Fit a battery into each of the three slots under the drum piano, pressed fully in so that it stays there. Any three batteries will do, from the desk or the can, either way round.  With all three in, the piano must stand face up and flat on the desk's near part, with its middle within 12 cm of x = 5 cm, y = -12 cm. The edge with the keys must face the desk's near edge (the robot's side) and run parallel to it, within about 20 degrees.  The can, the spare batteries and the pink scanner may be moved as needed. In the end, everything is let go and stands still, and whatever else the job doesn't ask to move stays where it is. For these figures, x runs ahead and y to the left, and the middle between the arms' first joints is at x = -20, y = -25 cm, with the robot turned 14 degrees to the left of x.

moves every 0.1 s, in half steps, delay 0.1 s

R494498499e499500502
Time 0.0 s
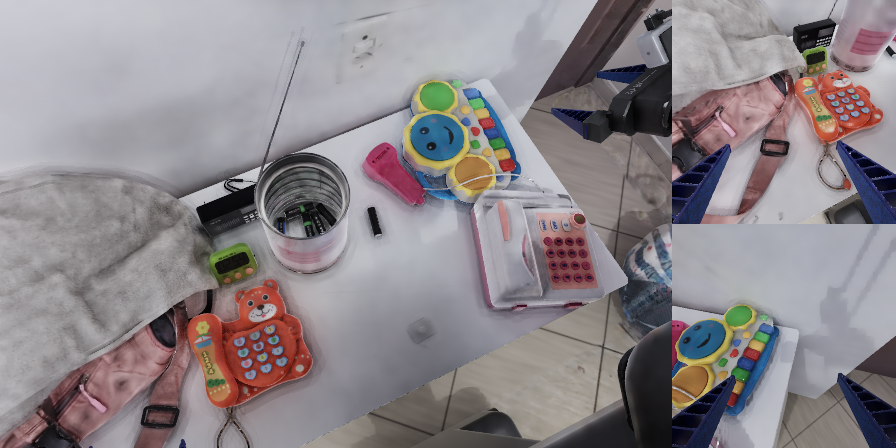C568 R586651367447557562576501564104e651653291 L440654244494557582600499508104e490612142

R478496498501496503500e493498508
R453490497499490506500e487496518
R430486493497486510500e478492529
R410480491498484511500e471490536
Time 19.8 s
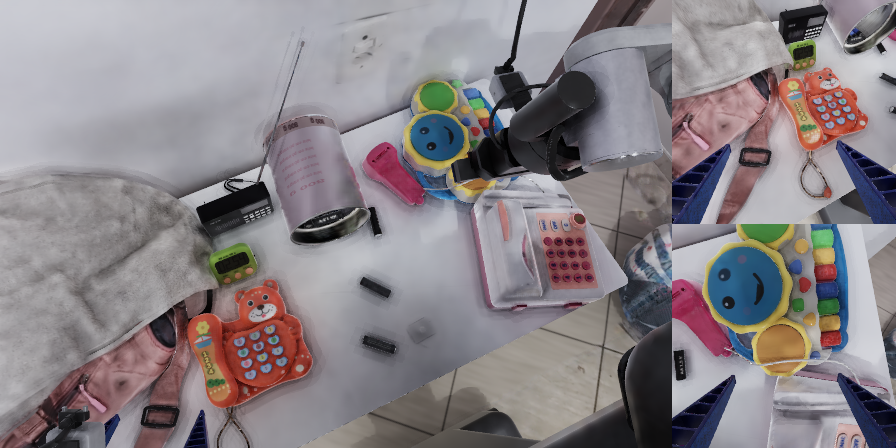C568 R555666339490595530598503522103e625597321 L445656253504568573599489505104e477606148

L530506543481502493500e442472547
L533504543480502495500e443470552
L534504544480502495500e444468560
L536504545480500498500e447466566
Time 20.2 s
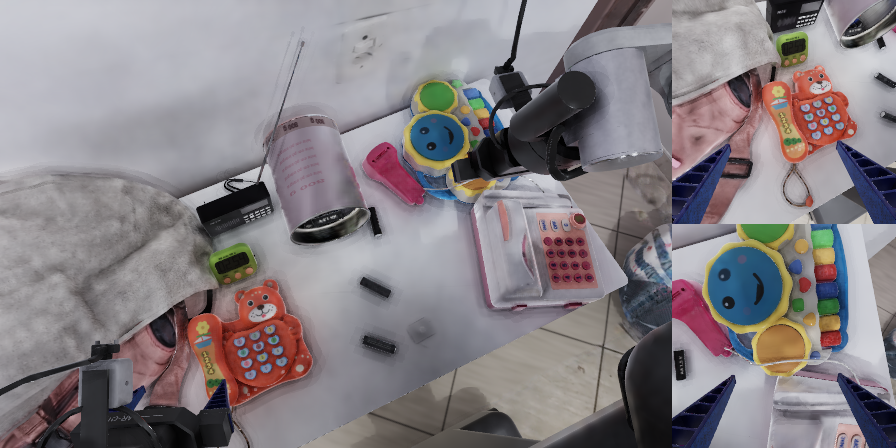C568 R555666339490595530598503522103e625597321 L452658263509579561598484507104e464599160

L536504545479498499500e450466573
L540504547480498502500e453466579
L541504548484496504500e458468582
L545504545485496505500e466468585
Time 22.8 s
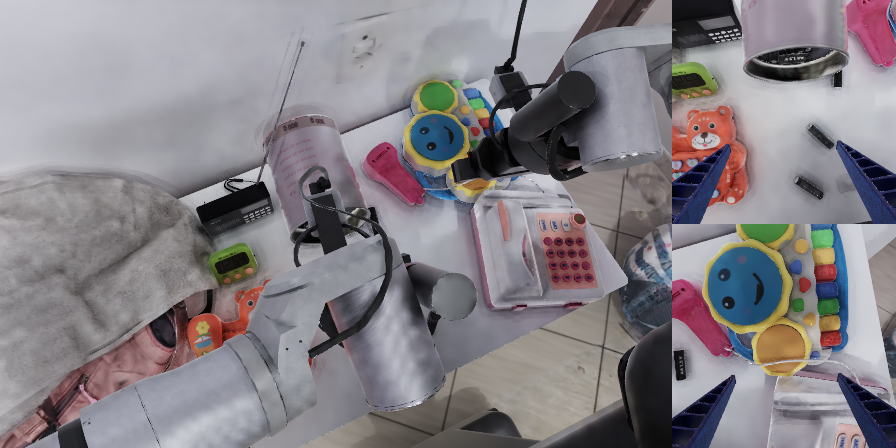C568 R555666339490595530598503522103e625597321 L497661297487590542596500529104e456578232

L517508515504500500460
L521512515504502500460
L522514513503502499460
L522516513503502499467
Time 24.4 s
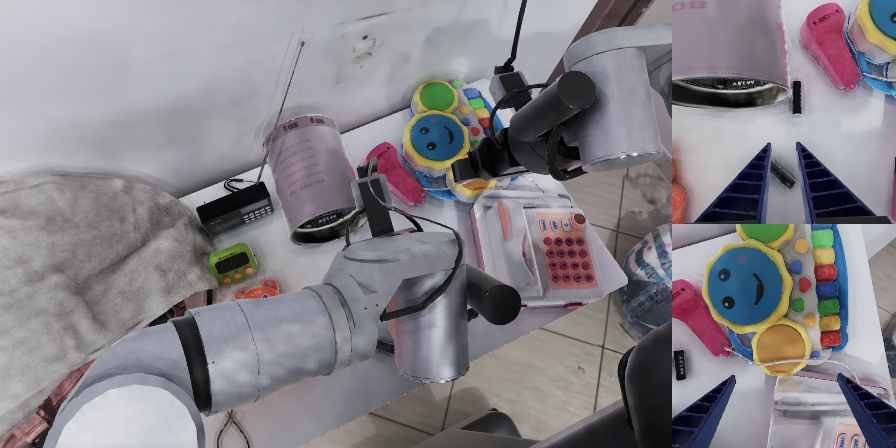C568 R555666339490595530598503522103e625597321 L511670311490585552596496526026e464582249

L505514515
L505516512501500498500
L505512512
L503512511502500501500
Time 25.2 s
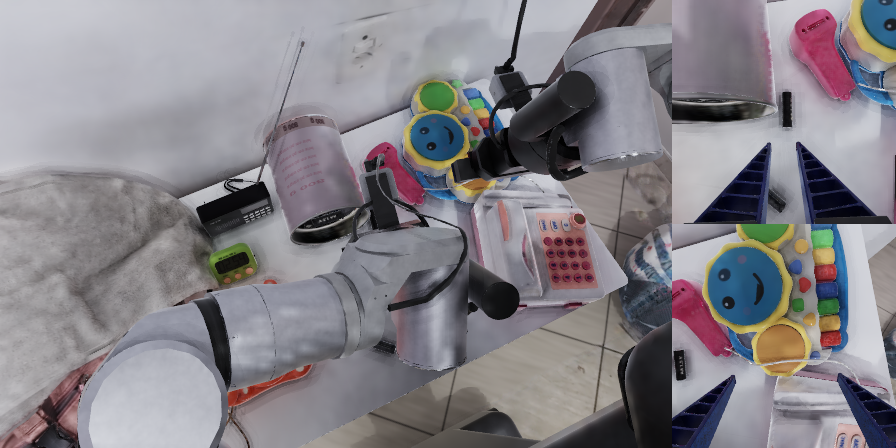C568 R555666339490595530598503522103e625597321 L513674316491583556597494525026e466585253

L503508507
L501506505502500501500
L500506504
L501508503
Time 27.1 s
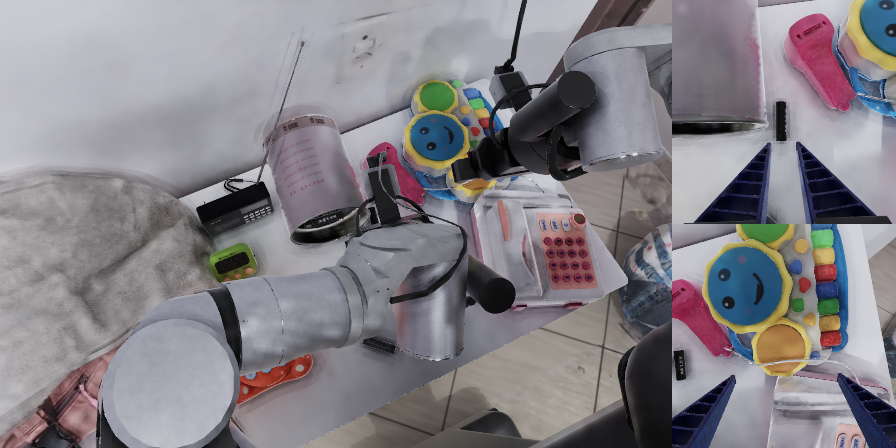C568 R555666339490595530598503522103e625597321 L514677320491581558597494524026e467590256

L498518503
L498516503
L500514504
L500512504
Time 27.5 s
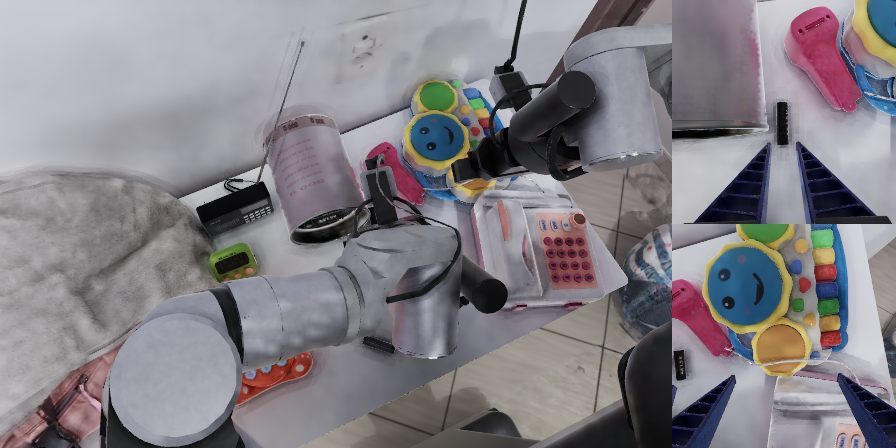C568 R555666339490595530598503522103e625597321 L514680321491581558597494524026e467592257

L501512503
L501510503
L501510503
L501508503e494514499
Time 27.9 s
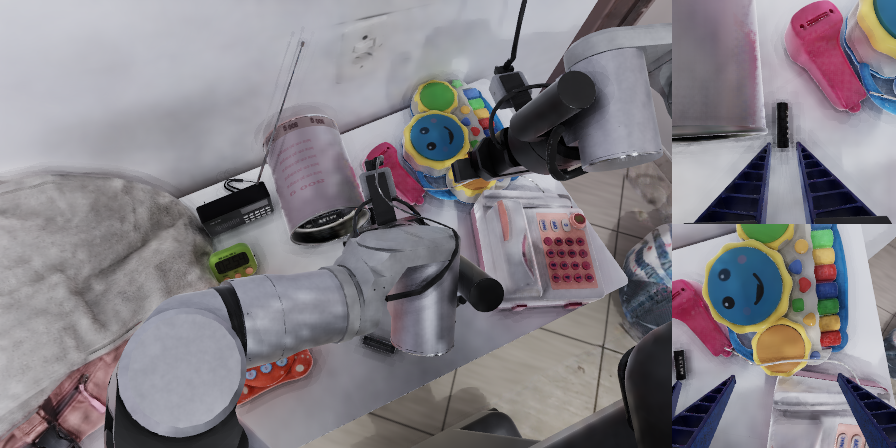C568 R555666339490595530598503522103e625597321 L514682322491581558597494523026e467593257

L499508502e492516498
L501506503
L501506503
L501506503
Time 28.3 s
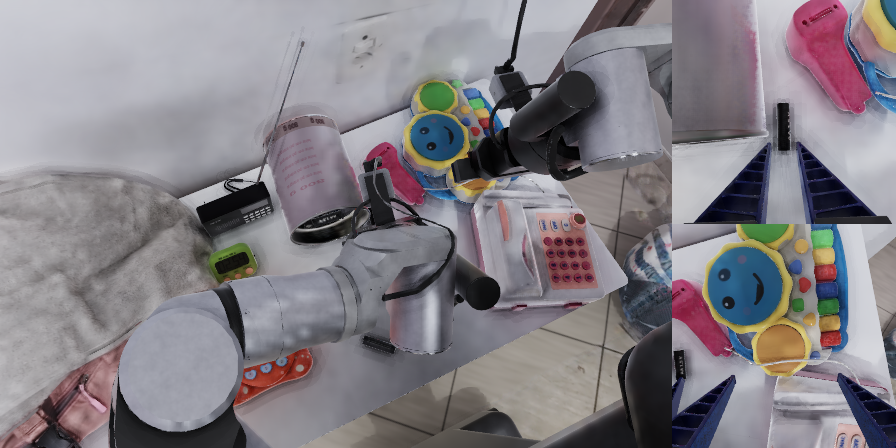C568 R555666339490595530598503522103e625597321 L513684322491581558597494524026e467595258

L501506503
L499506502498502499500
L499508502
L496508502
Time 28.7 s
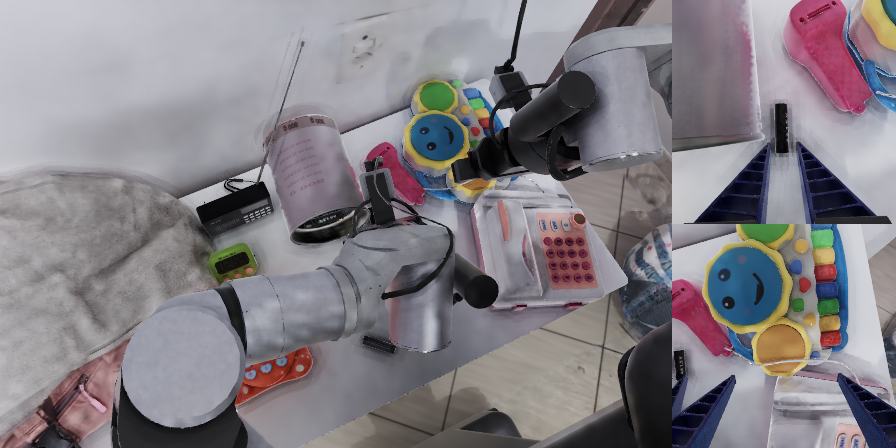C568 R555666339490595530598503522103e625597321 L514685323492581558597493523026e467596258

L499506502
L502506501
L502506501
Le496512500
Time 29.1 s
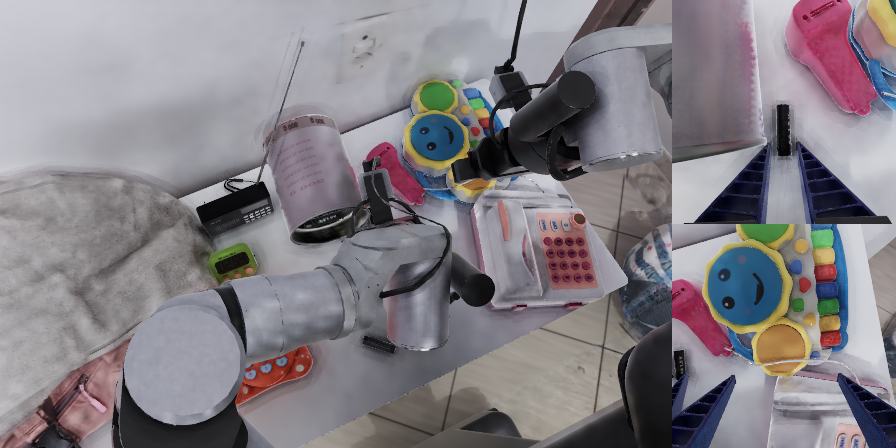C568 R555666339490595530598503522103e625597321 L513686323492581557597494523026e467597258

Le495510497
hold
hold
hold
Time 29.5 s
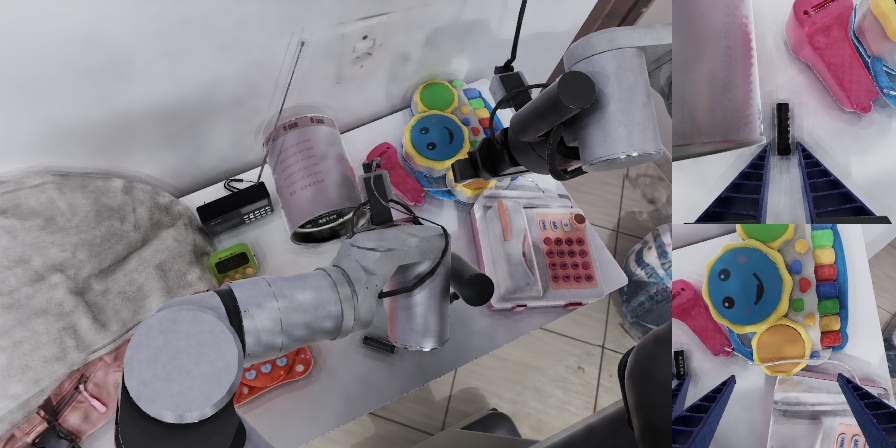C568 R555666339490595530598503522103e625597321 L514687323492582557597493523026e466598258

L499498502501500498474
L499498502501500498474
L500500500500500500486
L503500499500500500487
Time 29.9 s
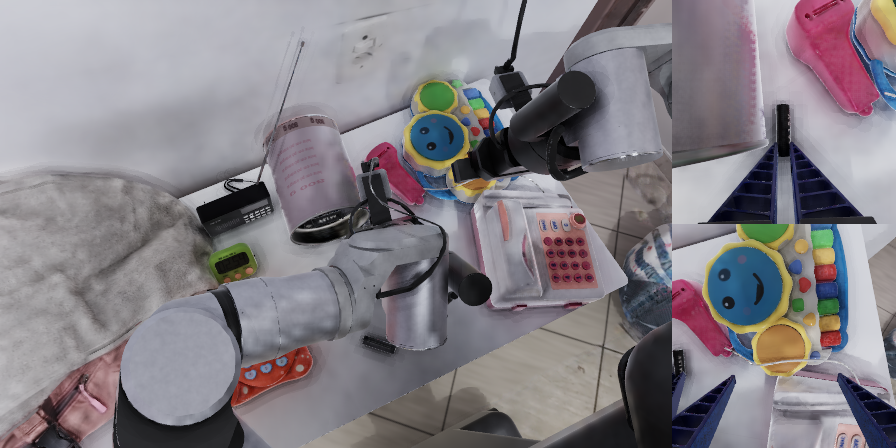C568 R555666339490595530598503522103e625597321 L513686323492581558597493523013e466598258

L503500499500500500487
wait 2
L505480475
L511458453
L514446445
L512446444
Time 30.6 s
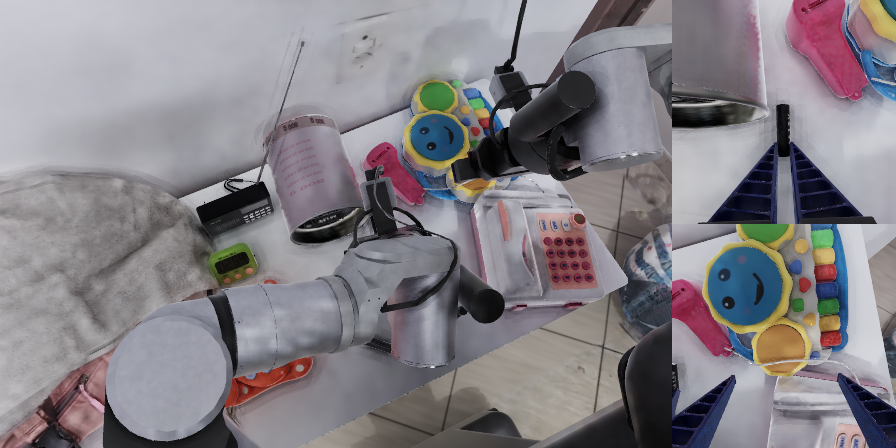C568 R555666339490595530598503522103e625597321 L515681317492582557597493524013e465595256

L504448439494498499490
L497448435488496497490
L487444436481496496490
L482446433478494494490
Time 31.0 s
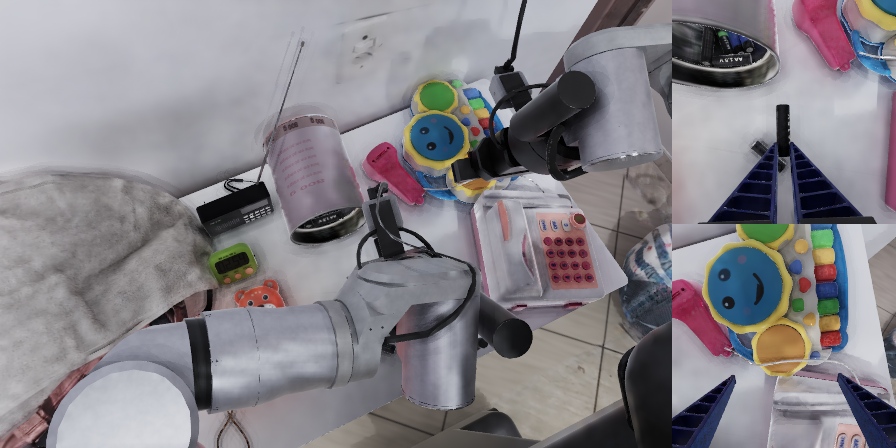C568 R555666339490595530598503522103e625597321 L514670301492587548596494527013e462586249

L487464467490496497490
L497486493
hold
hold
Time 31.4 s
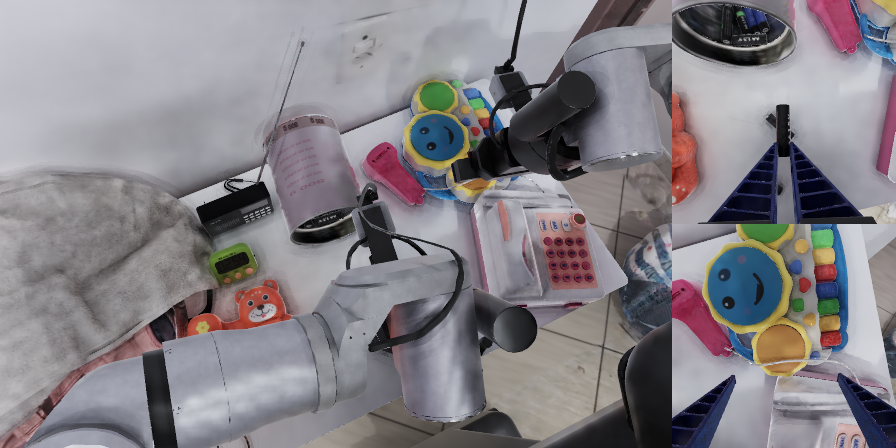C568 R555666339490595530598503522103e625597321 L513666297493590544596493529013e460583243

hold
L488506486494496499490e493502491
L464522446478490498490e479508473
L443538396459484494490e464516451
L443540361448482490490e455520434
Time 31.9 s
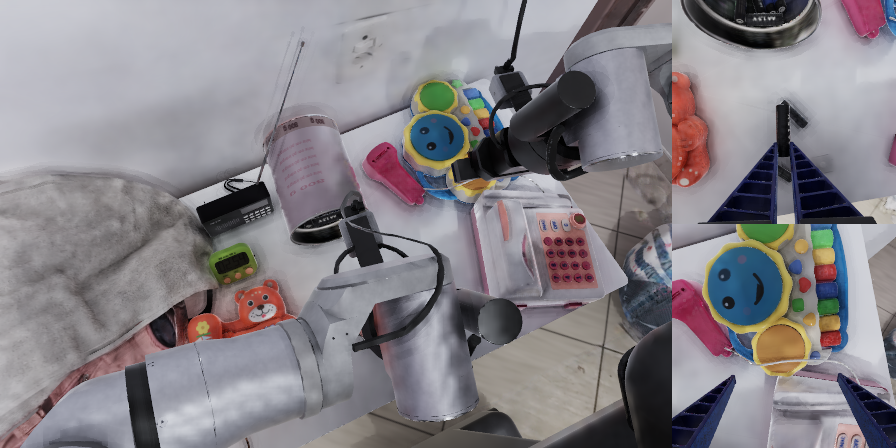C568 R555666339490595530598503522103e625597321 L508669289492594533594496534014e457583239

L458530352446482484490e460520430
L479518371455486482490e470516438
L491508418472490488490e482510459
L497502466489496496490e493504484
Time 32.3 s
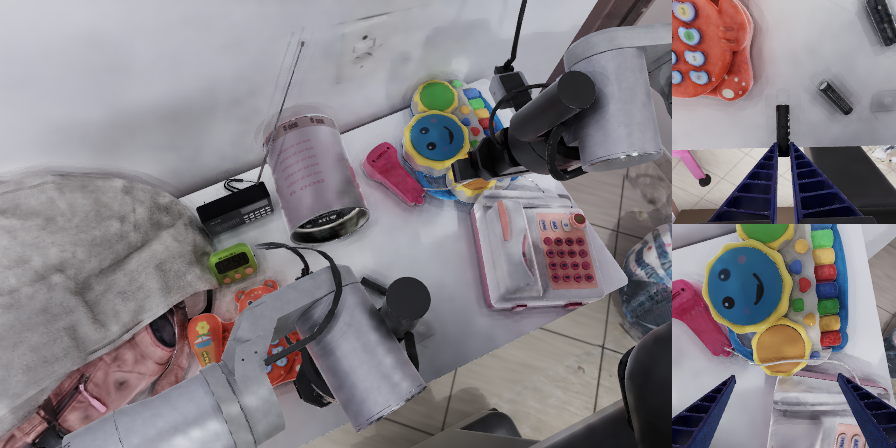C568 R555666339490595530598503522103e625597321 L501674260501600498589500545014e450587227

L499500490
hold
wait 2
L502510497
L502518497
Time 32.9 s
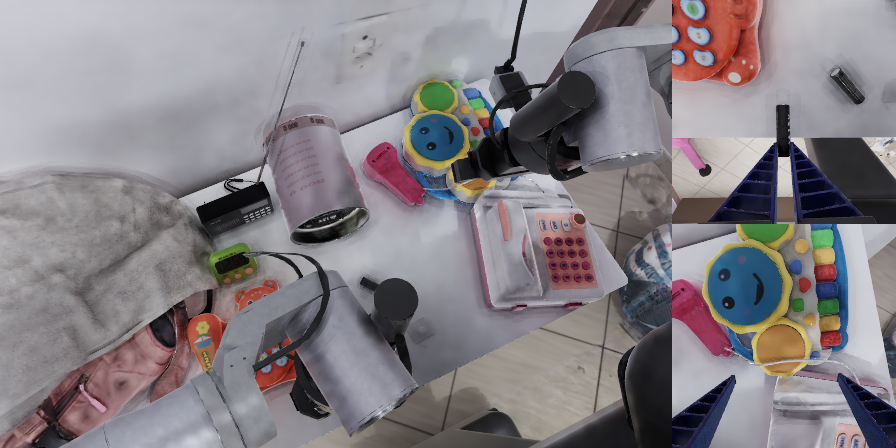C568 R555666339490595530598503522103e625597321 L501675259502600497589500545014e449587225

L502522497
L502520497
L502516497
L502514497
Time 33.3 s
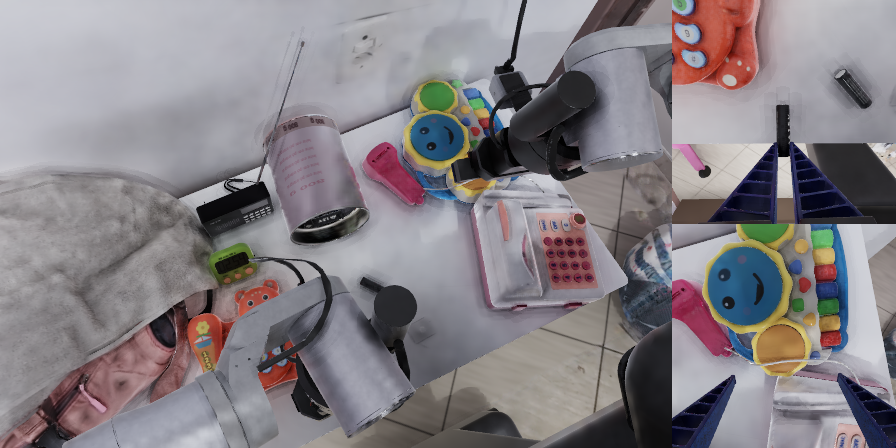C568 R555666339490595530598503522103e625597321 L501678259502600497589500545014e449589226

L502514497
L503514495
L502512497
L502512497
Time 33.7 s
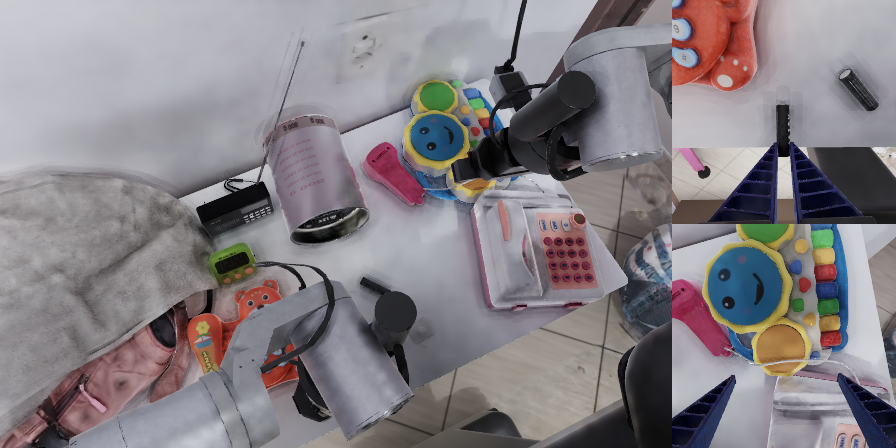C568 R555666339490595530598503522103e625597321 L501680258502600497589500545014e449589227

L502510497
L502510497
L502510497
L502508497
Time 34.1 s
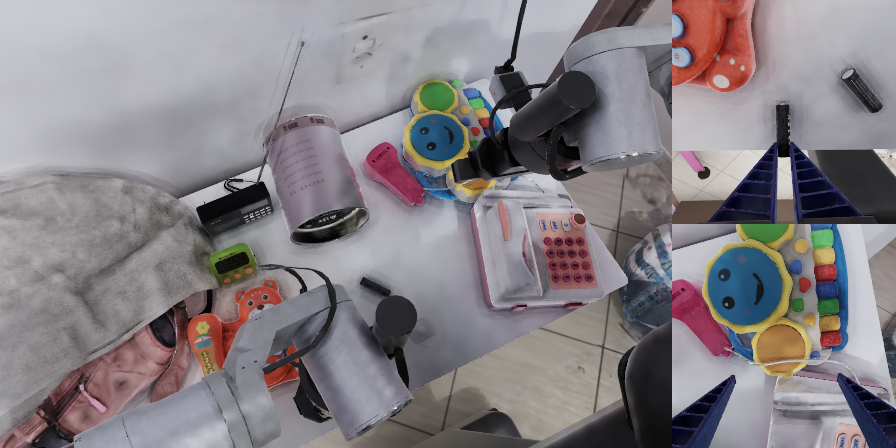C568 R555666339490595530598503522103e625597321 L501682258502600497589500545014e449590227

L502508497
L502510497
L502510497
L502510497
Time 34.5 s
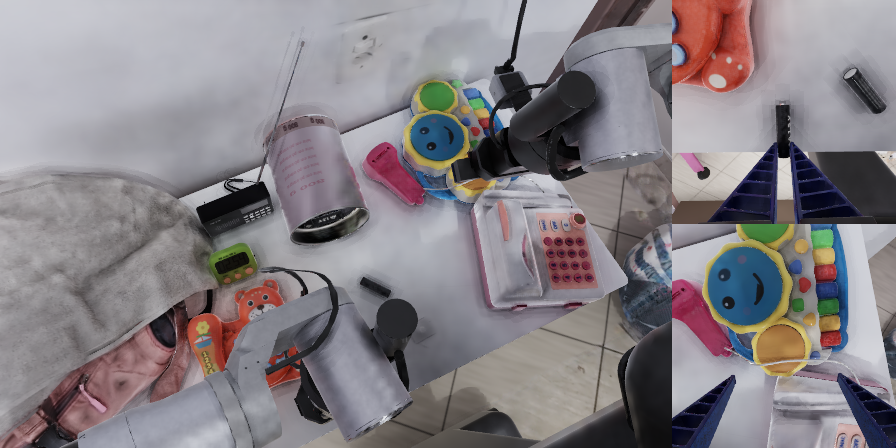C568 R555666339490595530598503522103e625597321 L501683258502600497589500545014e449591228

L502508497
L502508497
L503510495
L501510494
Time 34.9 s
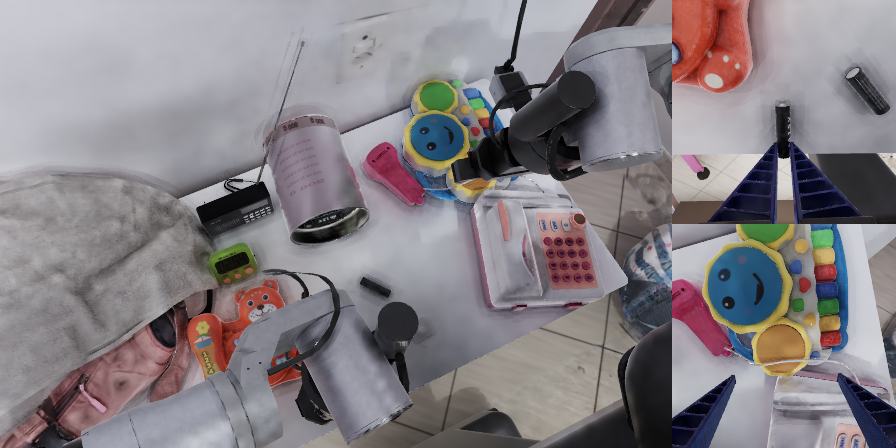C568 R555666339490595530598503522103e625597321 L502684257501600497589500545014e449591228

L500508496
L500506496
L502504497
L501504498
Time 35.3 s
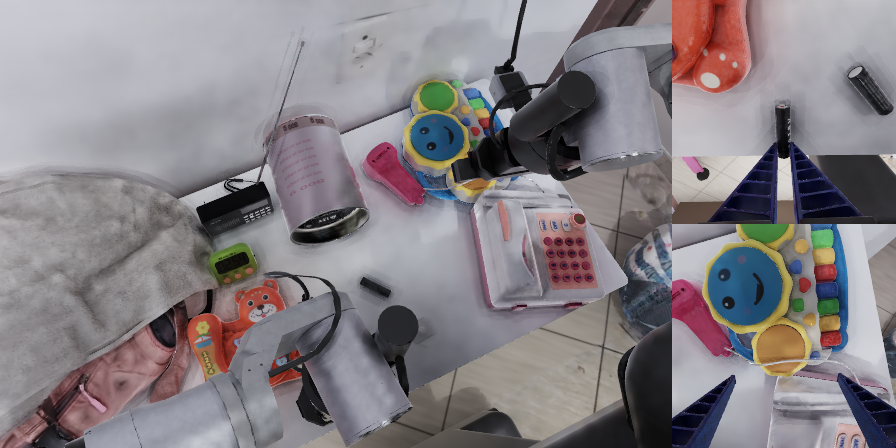C568 R555666339490595530598503522103e625597321 L502685257502600497589500545014e449592228

L499504497
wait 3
L499502497498500499515
L499502497498500499515
L500500500500498500512
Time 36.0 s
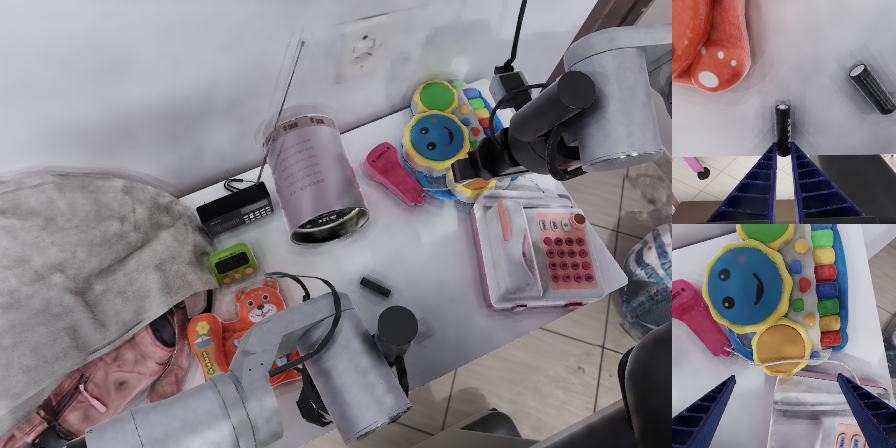C568 R555666339490595530598503522103e625597321 L502686257502600496589500545026e449592228

hold
hold
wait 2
L500460500
L500420500
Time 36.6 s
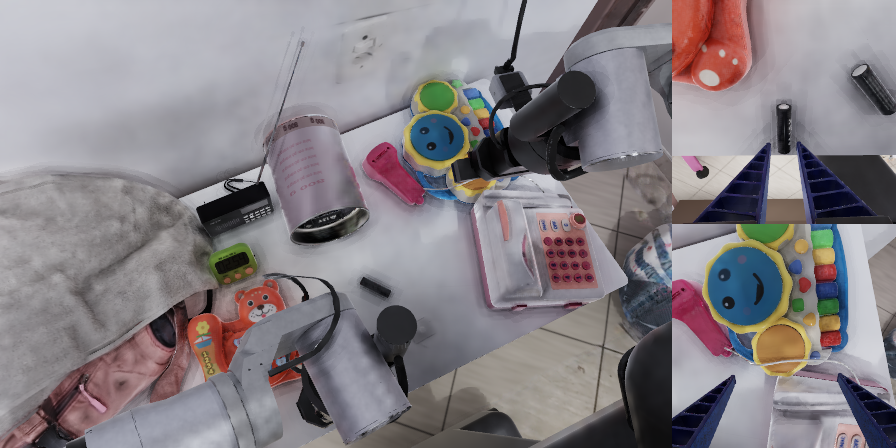C568 R555666339490595530598503522103e625597321 L502683256502600495589500546027e449591228

L500442507
L499482509
hold
hold
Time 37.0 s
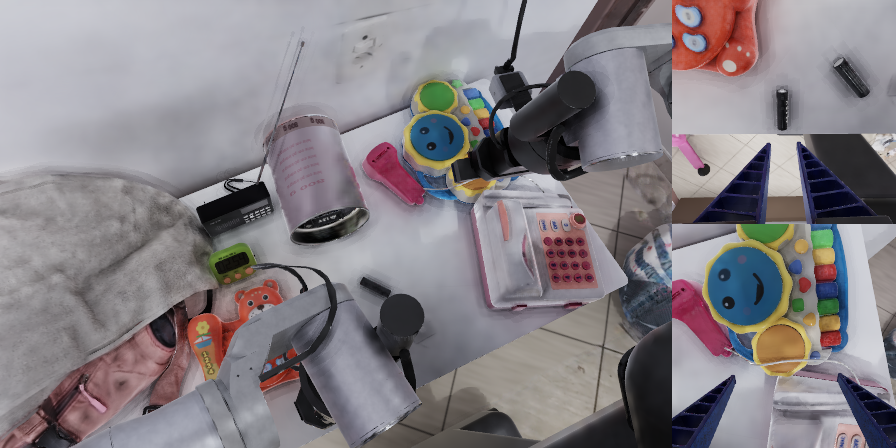C568 R555666339490595530598503522103e625597321 L502676257502600497589500545027e449587226

L500500504498496499500e501500505
L506500517498482499500e503502514
L512500535498464499500e506504525
L518498548499452497500e508504530
L520498556499442497500e510506534
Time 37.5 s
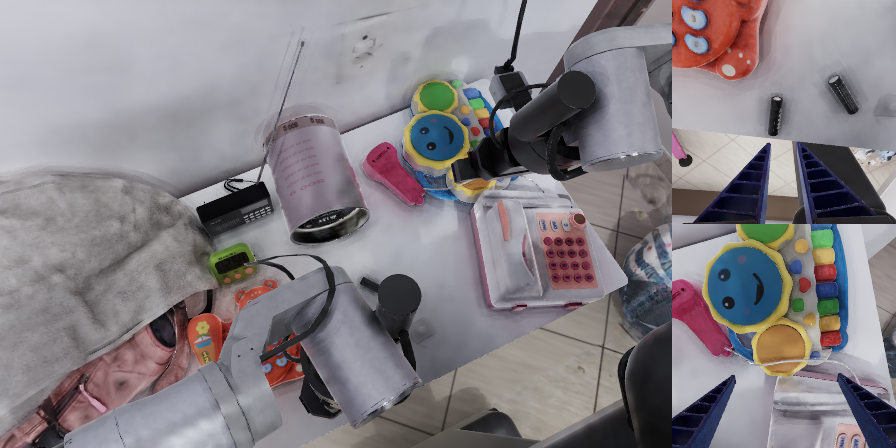C568 R555666339490595530598503522103e625597321 L503676262503600496579500561027e450588228

L523500560498438496500e511506537
L523500560498442496500e514506536
L518502552496448495500e512506530
L515502541498458496500e509506524
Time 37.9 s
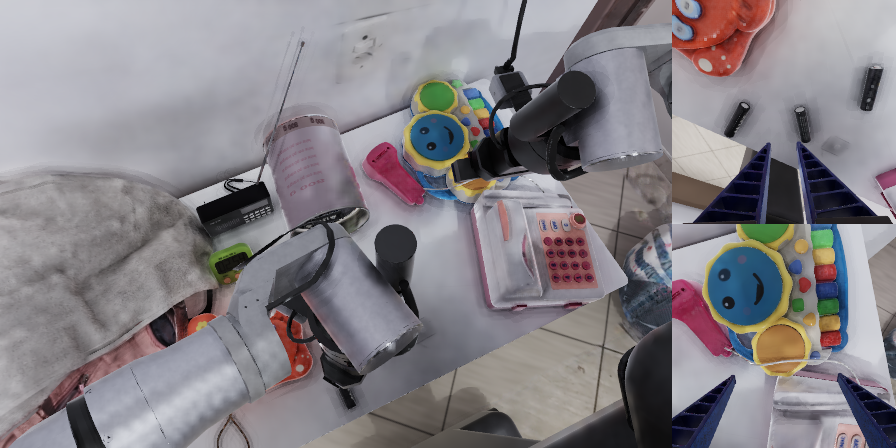C568 R555666339490595530598503522103e625597321 L508675274508600497542500591027e453589236

L508500526498474499500e507504516
L506500510498492499500e503502507
hold
hold
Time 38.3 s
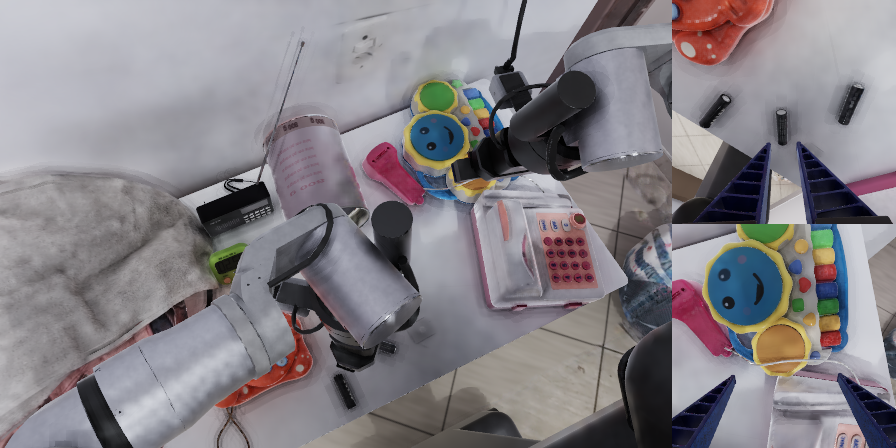C568 R555666339490595530598503522103e625597321 L509675278509600497532500595027e454589238

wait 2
L500510500
L498518499
L499520497
L499518497
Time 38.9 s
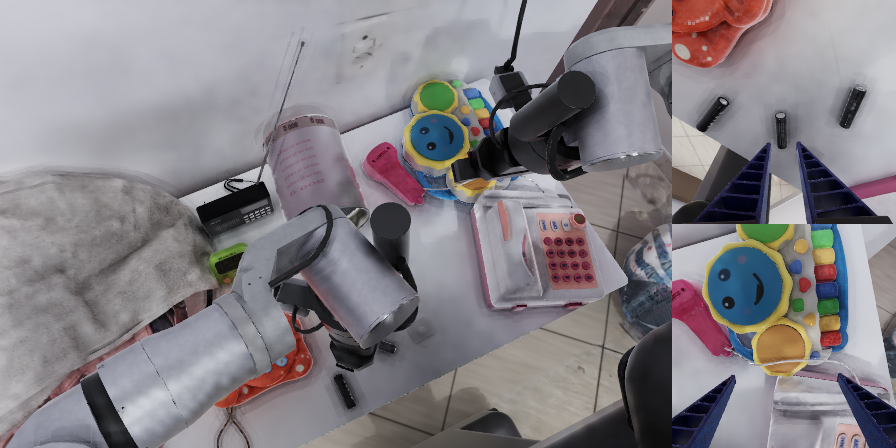C568 R555666339490595530598503522103e625597321 L509678278509600497532500595027e454590239

L502518497
L502516497500498500500
L500514496
L499512497
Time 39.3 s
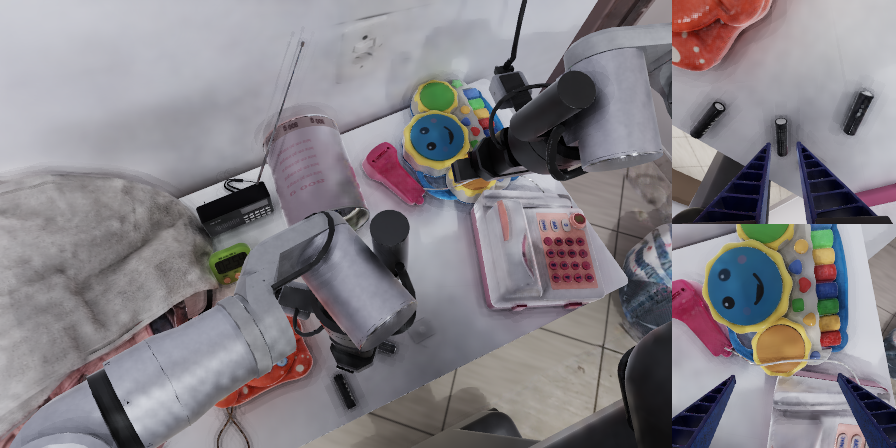C568 R555666339490595530598503522103e625597321 L509680278509600497531500595027e454591239

L499512497
L501510498
L501510498
L501510498
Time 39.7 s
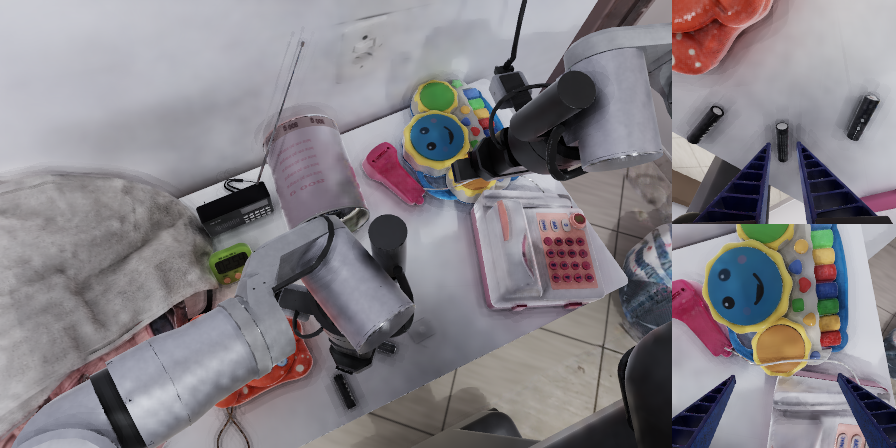C568 R555666339490595530598503522103e625597321 L509682278509600497531500595027e453592239

L501510498
L501508498
L501508498
L501508498
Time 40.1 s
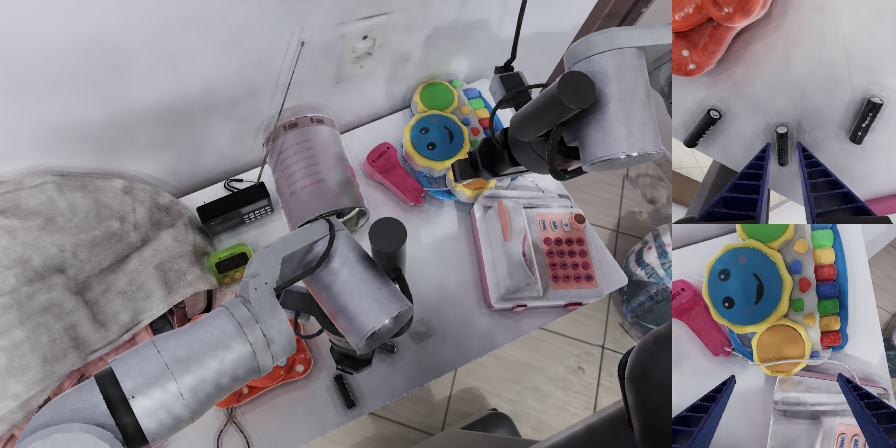C568 R555666339490595530598503522103e625597321 L509684278509600497531500595027e453593240

L501508498
L501508498
L499510497
L499510497
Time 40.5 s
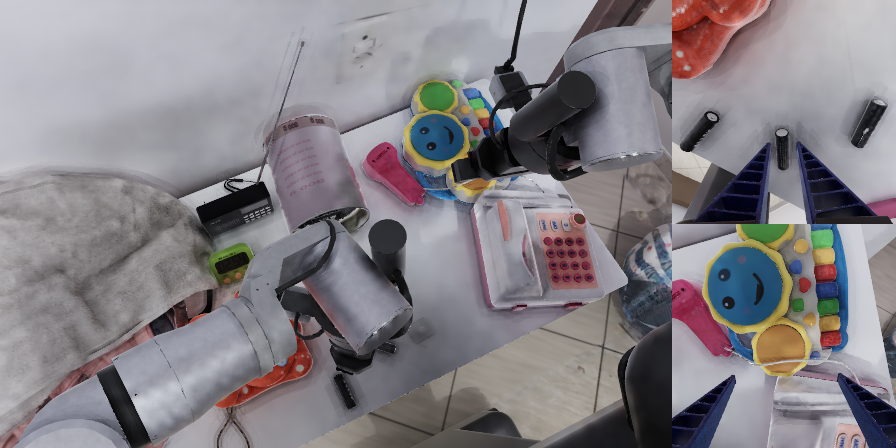C568 R555666339490595530598503522103e625597321 L509685278509600497531500595027e453594240

L502508497
L502506497
L501504498
hold
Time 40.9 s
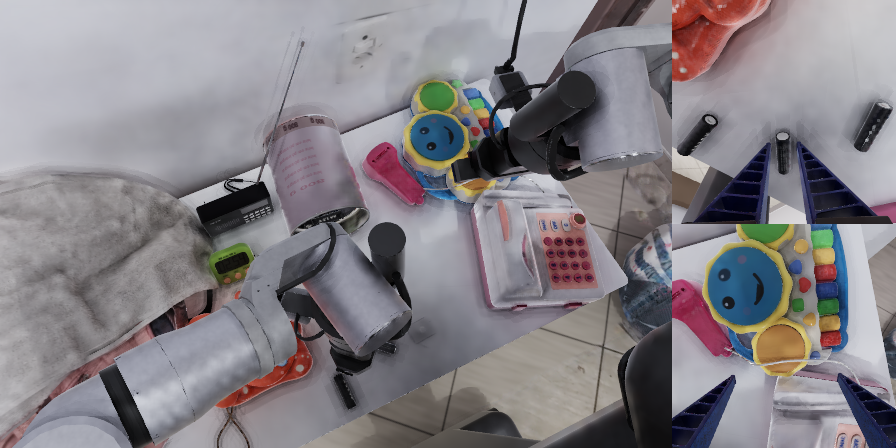C568 R555666339490595530598503522103e625597321 L509686277509600497531500595027e453594240

hold
hold
L501500498500498500473
L500500500500498500473
L500500500500500500485
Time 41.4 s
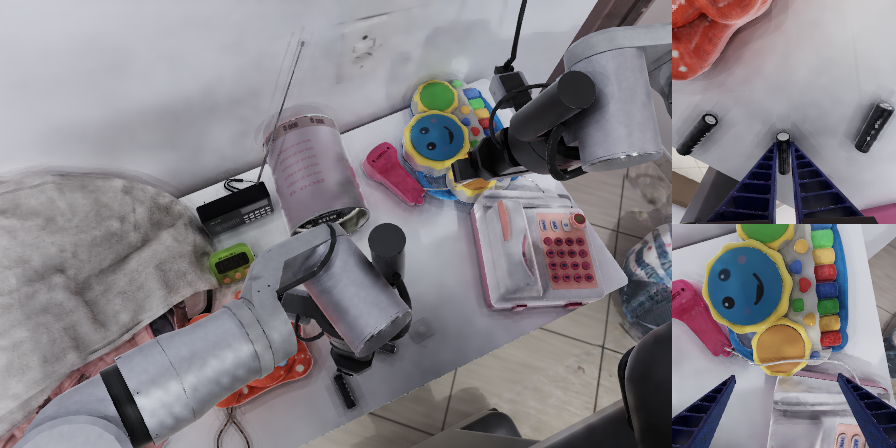C568 R555666339490595530598503522103e625597321 L509686277509600497531500595014e453594240

L500500500500500500487
L500500500500500500487
L500500500500500500487
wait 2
L498476499
L497452498500502500490
L490444497502510501490
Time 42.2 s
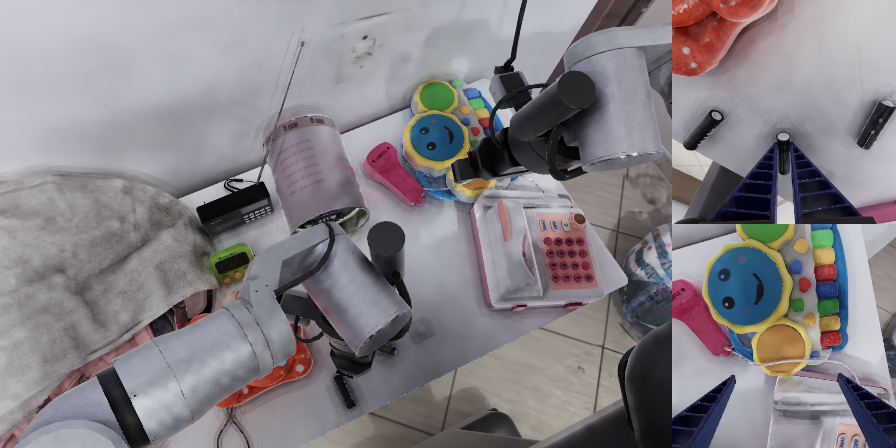C568 R555666339490595530598503522103e625597321 L509682276509599496531501595013e453593239

L487450490502516501490
L481458482503524502490
L476464474503530502490
L474468469502532501490
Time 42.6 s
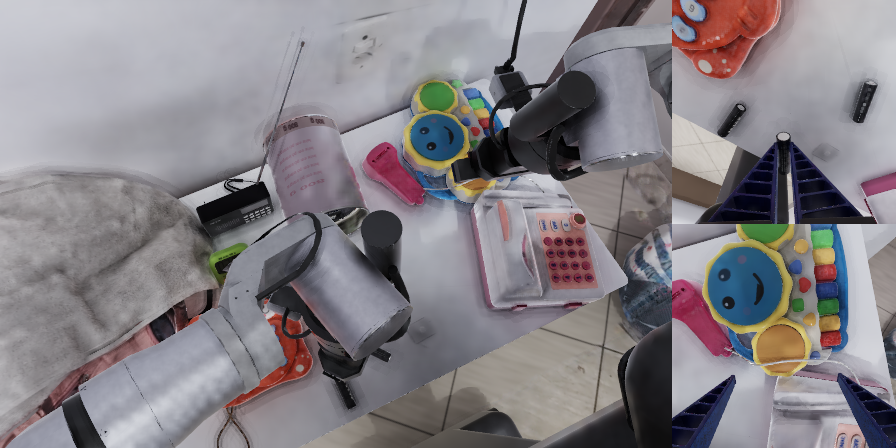C568 R555666339490595530598503522103e625597321 L505674272508600496547500588013e452589233

L473468470503532502490
L484480484502518501490
L498492496
hold
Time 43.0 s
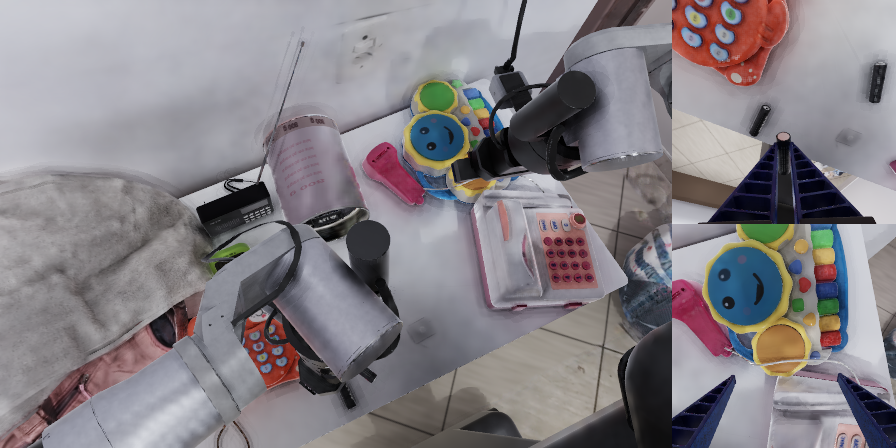C568 R555666339490595530598503522103e625597321 L502670269507600495559500581013e450587228

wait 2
L497500498502504501490e499498495
L488504488502514501490e497498486
L475508476503526502490e493500473
L467512466502534504490e489500463
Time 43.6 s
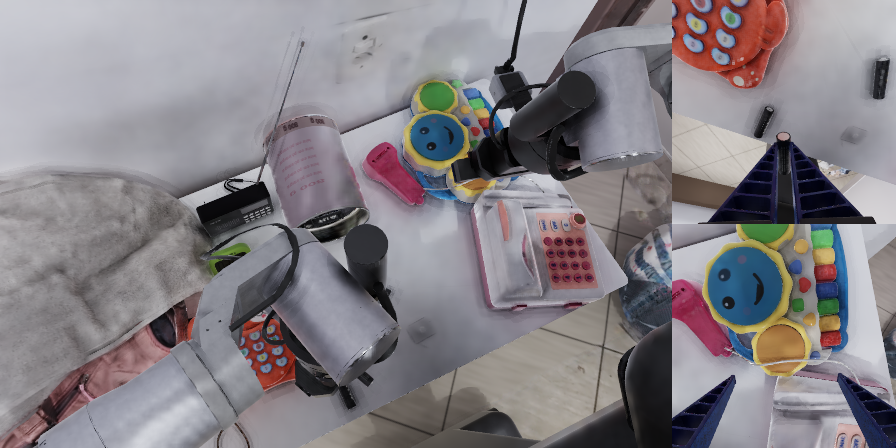C568 R555666339490595530598503522103e625597321 L500670267506600496565499576013e450587226

L466516459501538503490e490502459
L468516456501540503490e491502457
L472514458499536502490e492502458
L478512463499530502490e494500466
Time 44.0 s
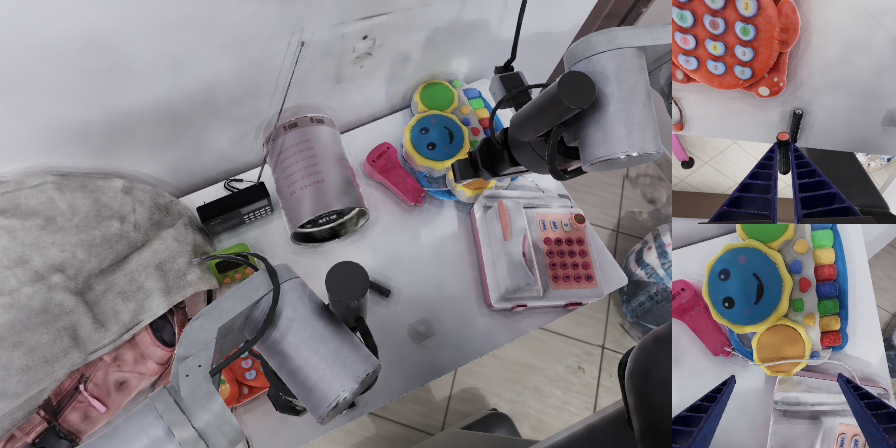C568 R555666339490595530598503522103e625597321 L493673259503600497585500552013e448587218

L486508477499518502490e497500477
L494504490500506500490e499500490
L498502496
hold
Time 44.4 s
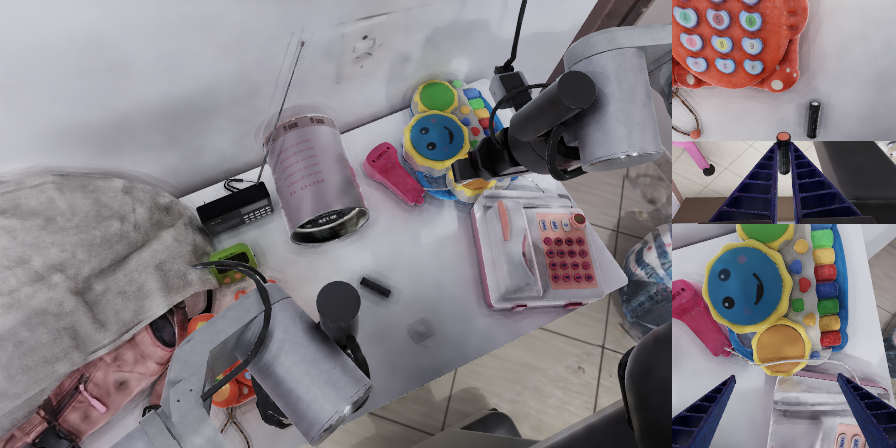C568 R555666339490595530598503522103e625597321 L491674256502600496589500545013e447587215

hold
hold
L500510500
L499518502
L500520500
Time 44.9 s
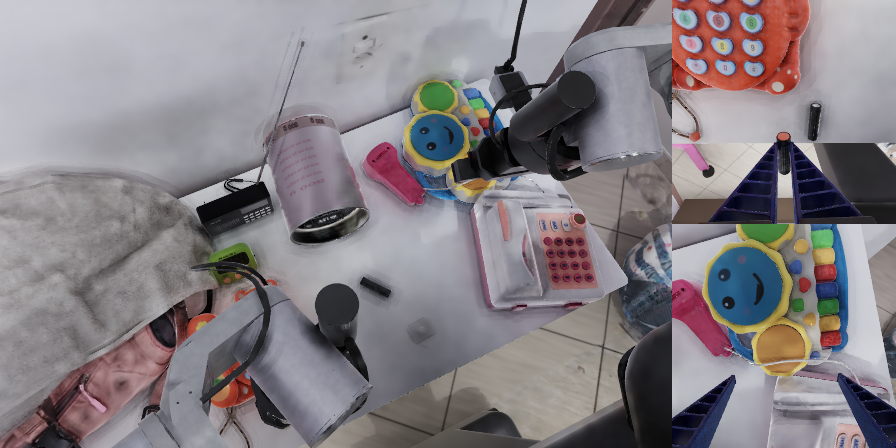C568 R555666339490595530598503522103e625597321 L491676257502600497589500545013e447588215

L501518498
L501514498
L500514500
L499514502
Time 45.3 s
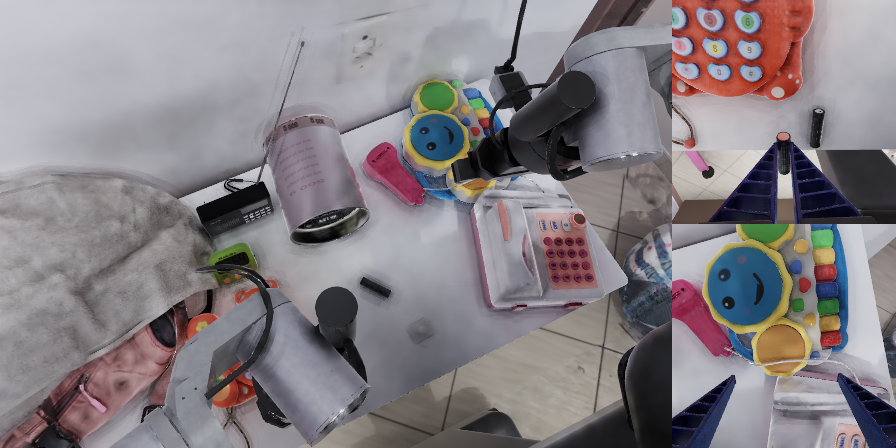C568 R555666339490595530598503522103e625597321 L490679257502600497589500545013e447589216

L499514502
L499512502
L500510500
L500510500
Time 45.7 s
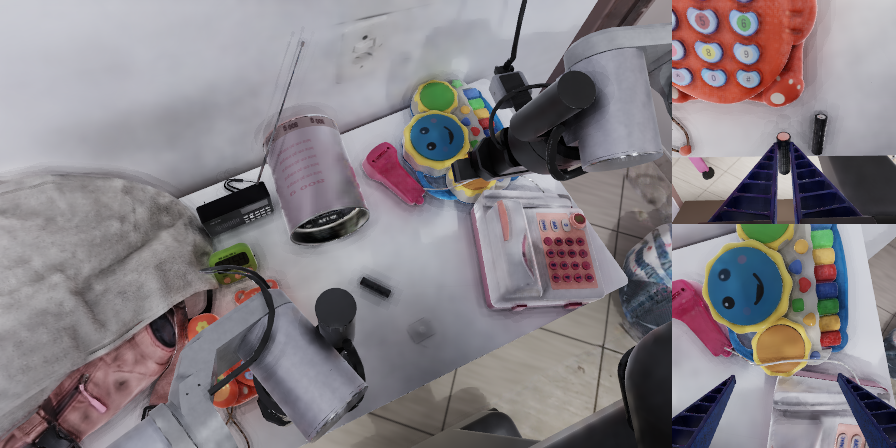C568 R555666339490595530598503522103e625597321 L490681257502600497589500545013e447590217

L501508503
L501506503
L499506502
L499508502
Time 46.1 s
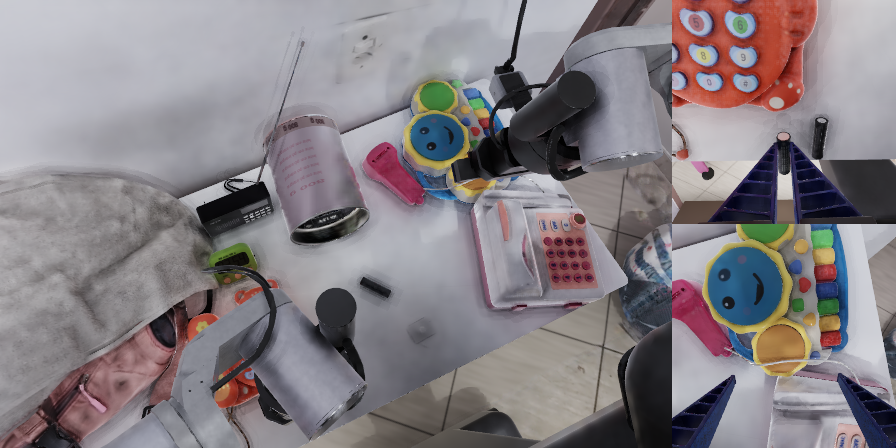C568 R555666339490595530598503522103e625597321 L490683258502600497589500545013e447590218

L499508502
L499506502
L499506502
L499508502
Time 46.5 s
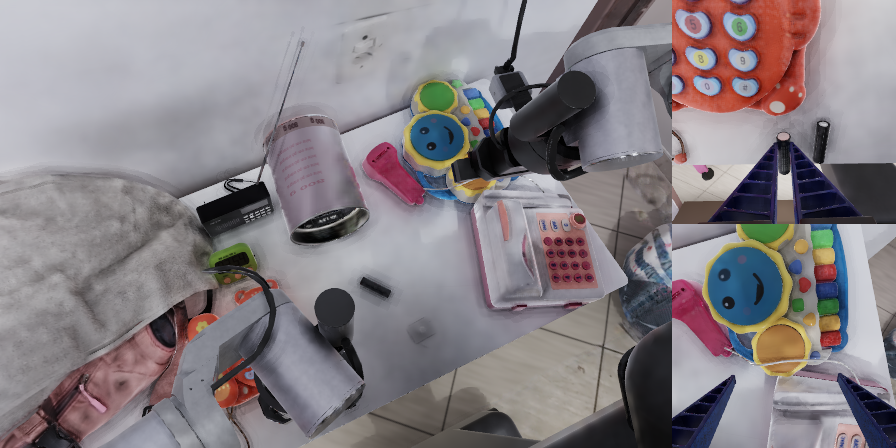C568 R555666339490595530598503522103e625597321 L490684258502600497589500545013e447591218

L499508502
L499508502
L498508503
L499506502
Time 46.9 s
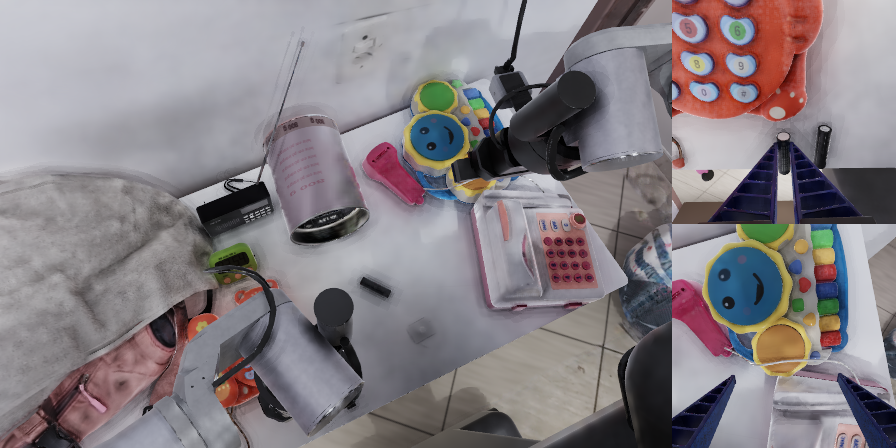C568 R555666339490595530598503522103e625597321 L490685258502600497589500545013e447591219

hold
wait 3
L500500500500500500515
L500500500500500500515
L500500500500500500512
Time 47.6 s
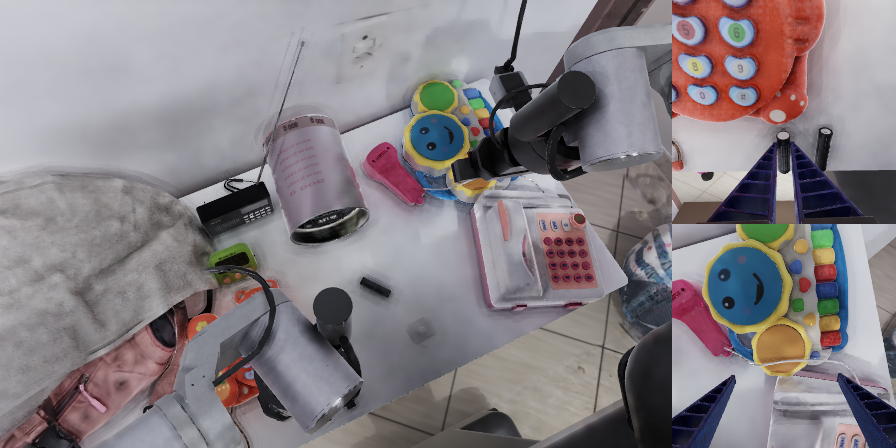C568 R555666339490595530598503522103e625597321 L490686258502600497589500545026e447591219

hold
hold
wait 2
L504472505
L507444509502496501500
